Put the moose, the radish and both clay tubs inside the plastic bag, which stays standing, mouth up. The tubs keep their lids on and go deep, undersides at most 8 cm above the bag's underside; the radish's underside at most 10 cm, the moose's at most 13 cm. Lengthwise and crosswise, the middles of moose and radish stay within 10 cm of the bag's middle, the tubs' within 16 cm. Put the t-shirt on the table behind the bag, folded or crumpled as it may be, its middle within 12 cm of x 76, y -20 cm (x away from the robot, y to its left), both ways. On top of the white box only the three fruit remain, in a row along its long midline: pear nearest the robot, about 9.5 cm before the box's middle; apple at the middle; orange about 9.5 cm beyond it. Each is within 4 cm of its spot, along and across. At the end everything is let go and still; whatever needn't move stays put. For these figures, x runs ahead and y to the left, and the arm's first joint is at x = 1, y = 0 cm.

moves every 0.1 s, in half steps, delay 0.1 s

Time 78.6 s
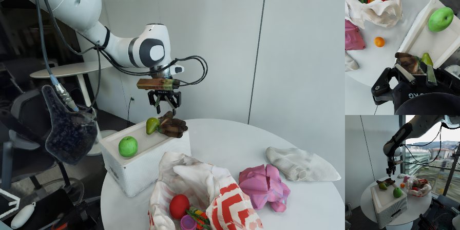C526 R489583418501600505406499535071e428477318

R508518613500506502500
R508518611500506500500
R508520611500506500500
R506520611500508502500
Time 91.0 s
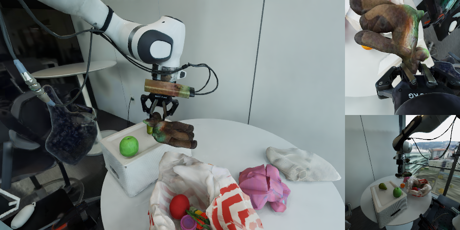C526 R480579390473596503404473490047e425469304

R477486395503480512490
R478486394503480514490
R477486399505480512490
R477490399505480514490
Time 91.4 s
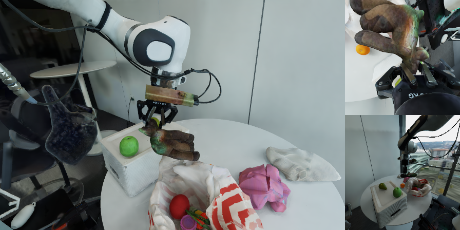C526 R477579376467594501407467481047e421466298

R477492397507478515490
R477492401507478515490
R480510410509478515490
R480526416508476517490
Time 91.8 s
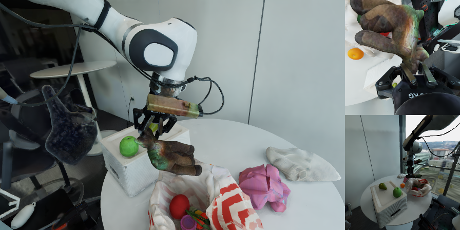C526 R475580363461592500411463472047e418465294

R481536428508476517490
R485554448508478517490
R491568467508480517490
R497576484507482515490
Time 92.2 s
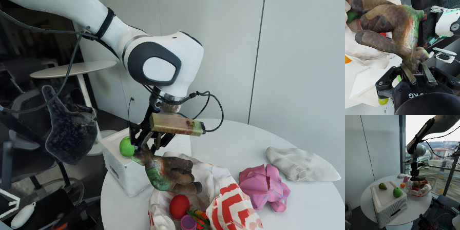C526 R472587351454589498419457460047e419465293

R507590495505488509490
R512598501504494504490
R514594503
R522586504504498498490
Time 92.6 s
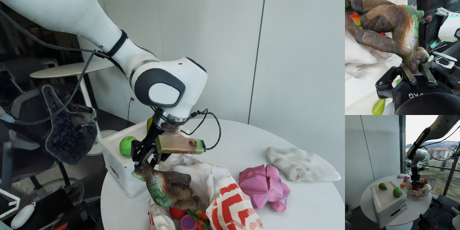C526 R471597349451587497423455455046e425467296

R530572505504498496490
R530552505505498494490
R530542503505498492490
R530534503505500490490
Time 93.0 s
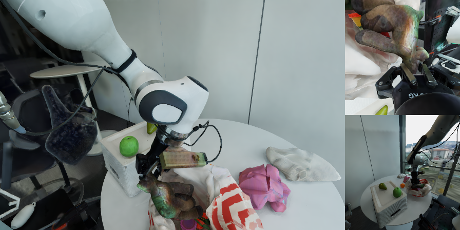C526 R473610349452588497423456454046e431470300

R530530501505500488490
R524524500505498490490
R518522500505498492490
R514522499503498490490
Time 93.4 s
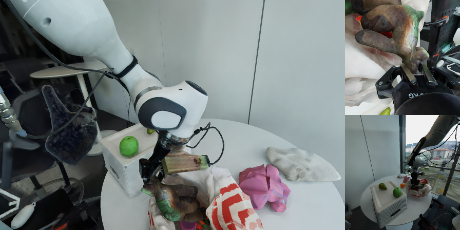C526 R476613349456590499421461454046e433471301

R514522501503498490490
R512524501503498488490
R510524503505498488490
R508518505503498492518
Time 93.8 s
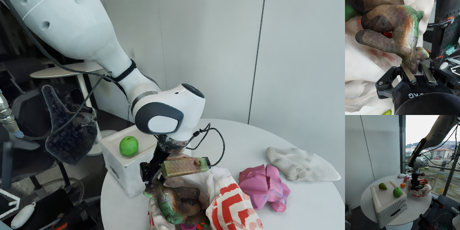C526 R477617348461592500418465454046e433471301

R505510507503498494518
R505504509502498496518
R505502509502498498512
R503502508
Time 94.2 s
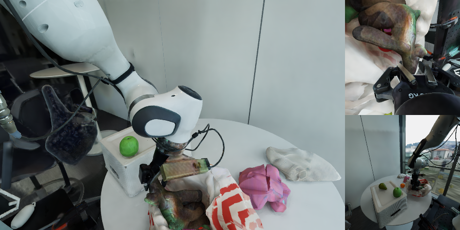C526 R477618348463593501418467454061e433471301

R503502506
R503502506
R504502504
R504502502
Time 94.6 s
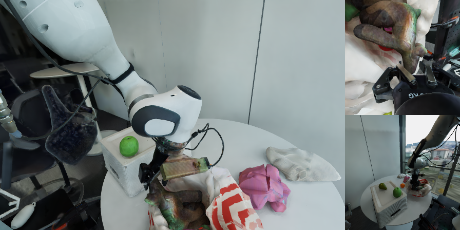C526 R477618349463593501418468453064e433471301

R504502500
R504502498
R504502498
hold
